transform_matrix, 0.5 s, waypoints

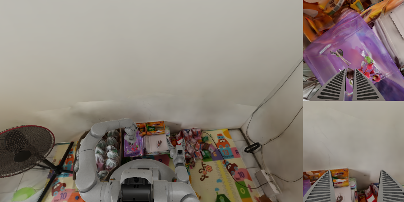R 409 -247 551, 93 -1 -36, -1 -100 1, 119. L 501 133 277, 6 11 -99, -43 -90 -13, 19. Camera -125 -64 1653, 64 0 -77, 0 -100 0
right matrix: 0.358 -0.009 0.934 0.409 0.002 -1.000 -0.010 -0.247 0.934 0.005 -0.358 0.551; gripper: 0.119
left matrix: 0.903 -0.426 0.062 0.501 -0.430 -0.896 0.110 0.133 0.008 -0.126 -0.992 0.277; gripper: 0.019

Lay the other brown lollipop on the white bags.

left matrix: 0.544 -0.837 0.057 0.496 -0.837 -0.546 -0.036 0.125 0.061 -0.028 -0.998 0.337; gripper: 0.007
